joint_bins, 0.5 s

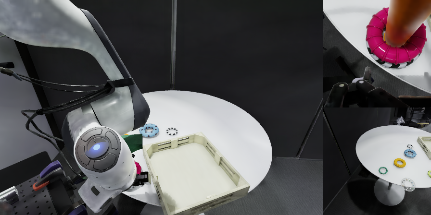R joints -11 15 -19 -152 76 146 29, 349 -150 47, 29 35 -89, 77 -63 0, 88. Camera 185 -484 536, 60 63 -49, 72 -69 0

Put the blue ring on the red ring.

132 125 126 165 73 117 199 255
